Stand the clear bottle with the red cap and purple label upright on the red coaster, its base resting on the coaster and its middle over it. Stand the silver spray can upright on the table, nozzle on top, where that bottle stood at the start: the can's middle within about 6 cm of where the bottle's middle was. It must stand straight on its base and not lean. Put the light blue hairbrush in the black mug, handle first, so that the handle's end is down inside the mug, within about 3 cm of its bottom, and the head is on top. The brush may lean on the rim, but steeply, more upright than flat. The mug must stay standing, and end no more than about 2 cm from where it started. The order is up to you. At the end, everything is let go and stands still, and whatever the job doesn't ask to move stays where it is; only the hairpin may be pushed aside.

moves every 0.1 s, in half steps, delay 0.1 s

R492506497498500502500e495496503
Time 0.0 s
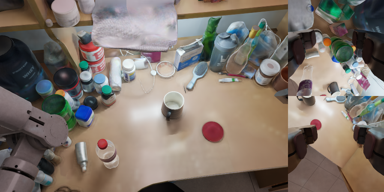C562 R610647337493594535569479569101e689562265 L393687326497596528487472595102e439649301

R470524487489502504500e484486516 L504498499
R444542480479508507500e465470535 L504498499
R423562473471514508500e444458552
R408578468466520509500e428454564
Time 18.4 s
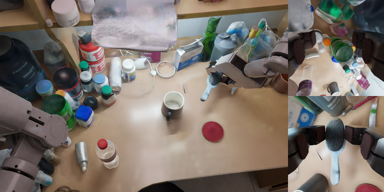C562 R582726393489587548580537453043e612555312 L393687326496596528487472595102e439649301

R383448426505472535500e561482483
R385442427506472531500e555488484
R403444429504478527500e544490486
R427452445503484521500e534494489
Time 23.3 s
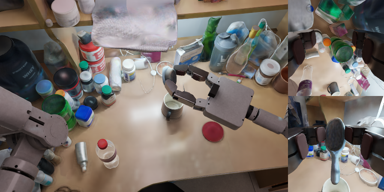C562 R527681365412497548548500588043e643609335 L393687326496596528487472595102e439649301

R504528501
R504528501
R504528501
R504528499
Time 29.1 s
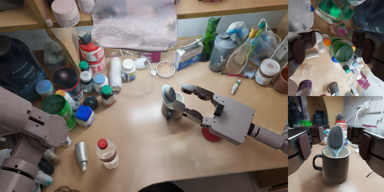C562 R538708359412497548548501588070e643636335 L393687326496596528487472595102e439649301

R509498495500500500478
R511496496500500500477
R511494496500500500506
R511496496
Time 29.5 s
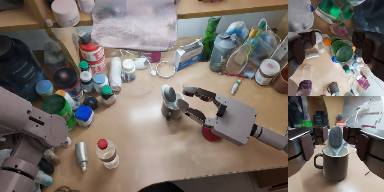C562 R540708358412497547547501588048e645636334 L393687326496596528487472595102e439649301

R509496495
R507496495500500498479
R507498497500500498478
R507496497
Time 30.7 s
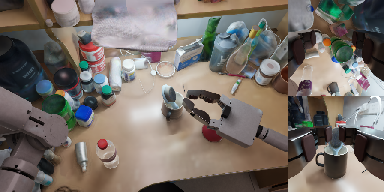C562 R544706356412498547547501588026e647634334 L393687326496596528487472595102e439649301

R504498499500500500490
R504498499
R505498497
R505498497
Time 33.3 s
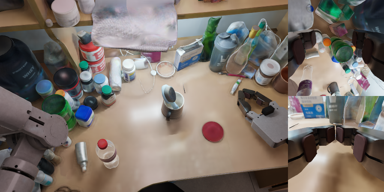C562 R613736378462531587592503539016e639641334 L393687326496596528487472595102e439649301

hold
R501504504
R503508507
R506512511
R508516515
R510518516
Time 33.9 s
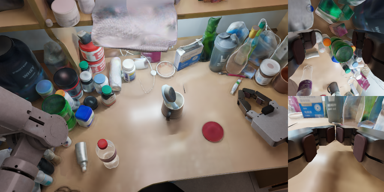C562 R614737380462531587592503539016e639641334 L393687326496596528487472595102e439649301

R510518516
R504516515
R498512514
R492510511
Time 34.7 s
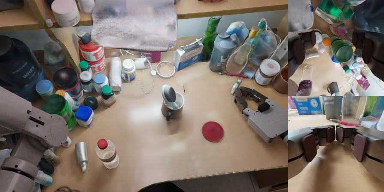C562 R613743385462532587592503539016e637643334 L393687326496596528487472595102e439649301

R480498509
R480498509
R480500509
R482500512
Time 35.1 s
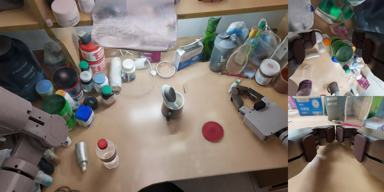C562 R609743387462531587592503539016e635641335 L393687326496596528487472595102e439649301

R484500512
R484500512
R484500514
R484498516
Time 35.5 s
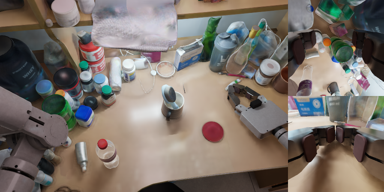C562 R606743390462532587592504539016e632640335 L393687326496596528487472595102e439649301

R486498516
R486498516
R486498516
R487498516
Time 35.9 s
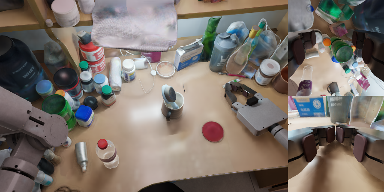C562 R603743393462532587592504539016e630638336 L393687326496596528487472595102e439649301

R489500517
R489500519
R489498519
R492498515
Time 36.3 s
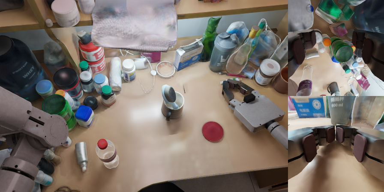C562 R601743396462532587592503539016e629637337 L393687326496596528487472595102e439649301

R494498511
R500498502
R503496494
R506494487
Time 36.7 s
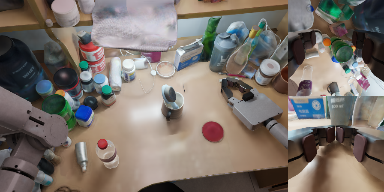C562 R600743398462531587592503539016e628636337 L393687326496596528487472595102e439649301

R509492483
R507488483500500500511
R505484482500500500511
R502482484500500500520
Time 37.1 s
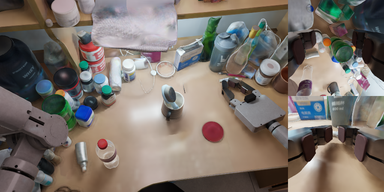C562 R600740395462531587592504539025e629635337 L393687326496596528487472595102e439649301

R502480486500500500516
R502480486500500500522e516486500
R502480486500500498516e516486500
R504480488500502500521
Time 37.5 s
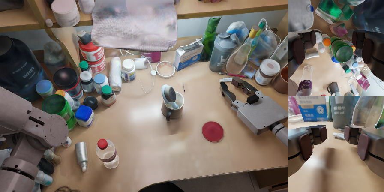C562 R601736391462532587592503539057e631633337 L393687326496596528487472595102e439649301

R500480488500500500516
R500480486500500500522
R502478486500500500516
R501484490500500500514
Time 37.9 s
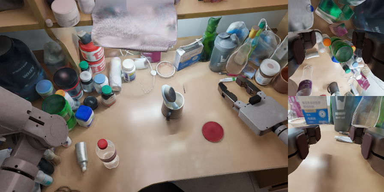C562 R601732388462531587592504539089e632631337 L393687326496596528487472595102e439649301

R501488492500500500508
R501494496e514496498
Re512498498
hold
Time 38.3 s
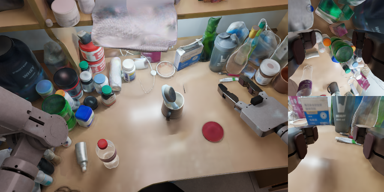C562 R601730387462531587592504539100e634629337 L393687326496596528487472595102e439649301

hold
hold
R470498483500494502500e494504501
R392488440497476510500e475512502
R311470383495456519500e455518503
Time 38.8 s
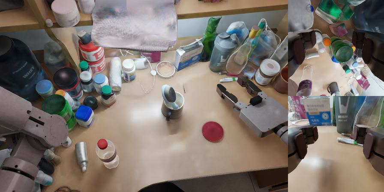C562 R595729384457531585590505543100e633630337 L393687326496596528487472595102e439649301

R277448340494446525500e443524504
R291428324492448529500e441524501
R337422343494458527500e447520500
R408446400495474519500e468516499
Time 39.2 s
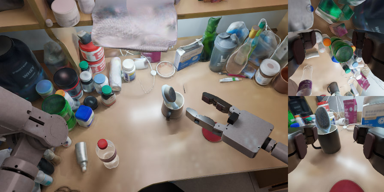C562 R553716351425523562566522572101e623633338 L393687326496596528487472595102e439649301

R466480459497490508500e486508500
R493496491
hold
hold
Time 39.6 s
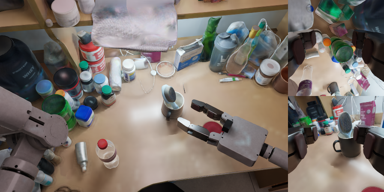C562 R544711342419519556559527576101e619635338 L393687326496596528487472595102e439649301

hold
R468498487502490502500e486496500
R388492453509470505500e451482503
R302480406517448507500e411466501
R259470366525434508500e386450493
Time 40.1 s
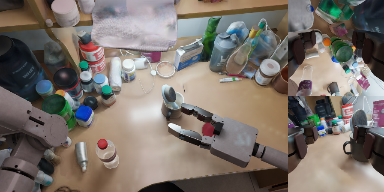C562 R528711334411516543546525585101e612633338 L393687326496596528487472595102e439649301

R268464349531432507500e381446485
R312468359532442505500e398450481
R386478406524464503500e434466484
R455488463510486501500e473486492
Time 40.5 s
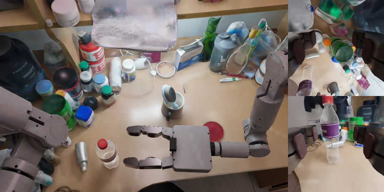C562 R486705306400508504504506600101e591624335 L393687326496596528487472595102e439649301

R491496493
hold
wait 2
R494500501
R488502500
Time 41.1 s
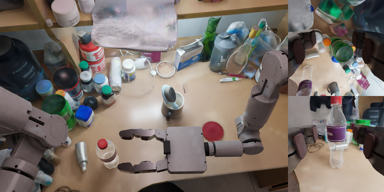C562 R483705303400508500501503600101e588622334 L393687326496596528487472595102e439649301

R482502501
R473502502
R482500499
R482500499e508502503
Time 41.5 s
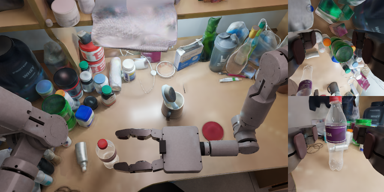C562 R479705304400508500501503600101e587622334 L393687326496596528487472595102e439649301

R475500502e508502503
R485498504
R484500502
R476502500
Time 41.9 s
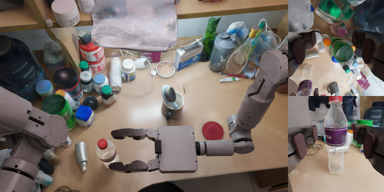C562 R475705304400508500501503600101e587622334 L393687326496596528487472595102e439649301

R482500499
R484502500
R478502501e508506503
R486500500e513506506
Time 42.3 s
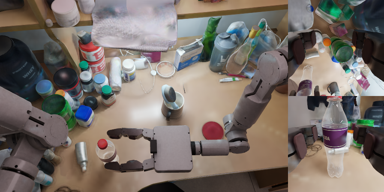C562 R471706304400508500500503600101e586622334 L393687326496596528487472595102e439649301

R488498502500500502492
R482500499502500500492
R484502500
R486500500
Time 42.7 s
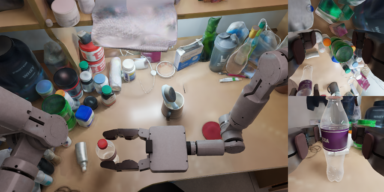C562 R468706304400507500500503600092e586623334 L393687326496596528487472595102e439649301

R488500500e510506503
R494500499500500500470e512506504
R498500502498500500470
hold
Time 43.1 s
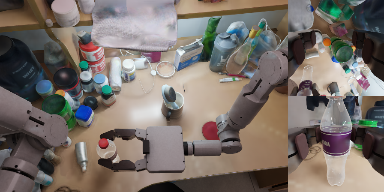C562 R465706304400508500500503600065e587623334 L393687326496596528487472595102e439649301

hold
hold
hold
hold
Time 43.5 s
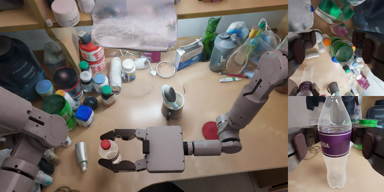C562 R465706304400508500500503600063e587623334 L393687326496596528487472595102e439649301

hold
hold
hold
hold
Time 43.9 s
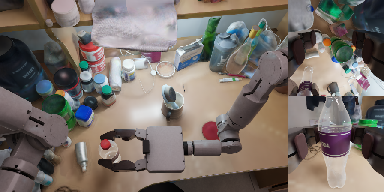C562 R465706304400508500500503600064e587623334 L393687326496596528487472595102e439649301

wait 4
R500496500
R500492500
R500486500
R500480500
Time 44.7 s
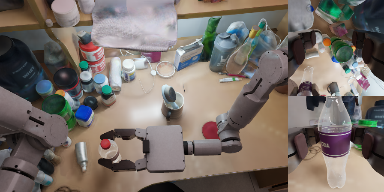C562 R465705304400508500500503600064e587622334 L393687326496596528487472595102e439649301

R500474500e515484506
R500474500e517482507
R501478504
R500484502
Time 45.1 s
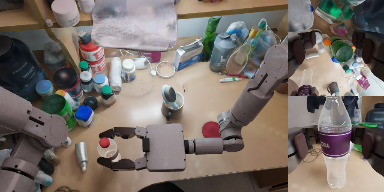C562 R465700304400508500500503600064e589618335 L393687326496596528487472595102e439649301

R500492502
hold
hold
hold
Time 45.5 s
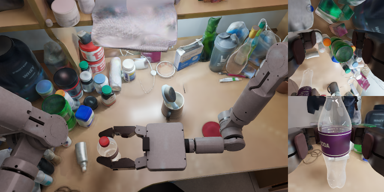C562 R465699304400508500500503600064e590617335 L393687326496596528487472595102e439649301

R523502511500504502500e512510504
R580506536499510504500e543526512
R649514560495518505500e578542520
R694512571493526507500e603552517
R703508562491528505500e605552511
